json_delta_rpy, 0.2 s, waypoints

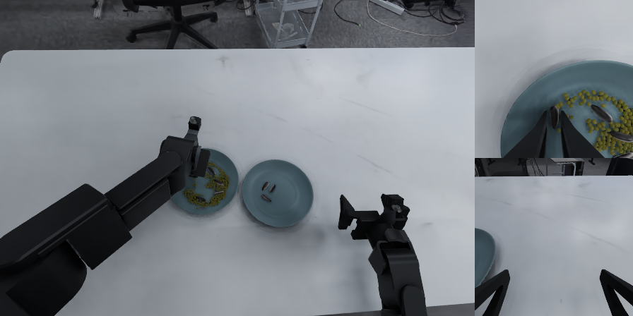R 425 -303 72, 92 -3 -38, -3 -100 0, 99. L 556 107 19, 25 -7 -97, -26 -97 1, 14. Camera 203 55 755, 45 -8 -89, -7 -100 6

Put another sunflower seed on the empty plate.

{"right": {"position": {"x": 0.5, "y": 0.4, "z": 0.3}, "rotation": {"roll": -0.1, "pitch": 0.0, "yaw": 0.2}}, "left": {"position": {"x": -0.8, "y": 1.5, "z": -2.4}, "rotation": {"roll": 0.3, "pitch": 0.0, "yaw": -0.2}, "grip": 0.07}}
